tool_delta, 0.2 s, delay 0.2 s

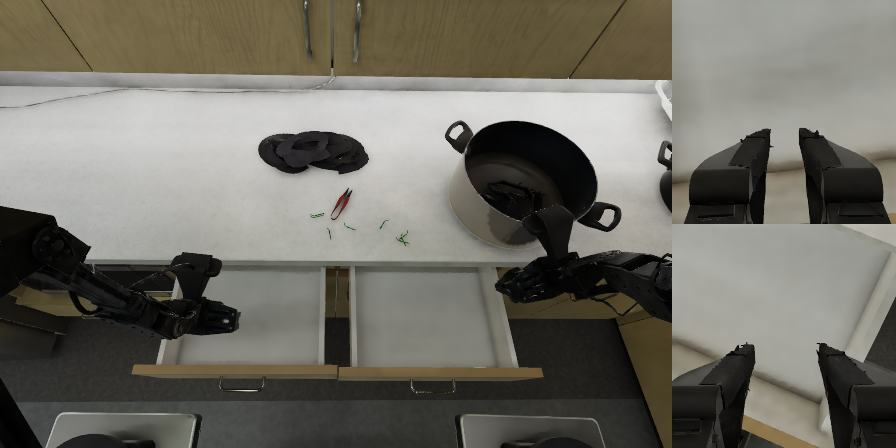R 347 640 207, -23 94 24, 92 13 37, 37. L -247 736 164, 6 95 31, 99 -3 -10, 16. Camera 766, 1 89 46, 100 -1 0

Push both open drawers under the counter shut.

R452472530499502515487 L443465490505495494494
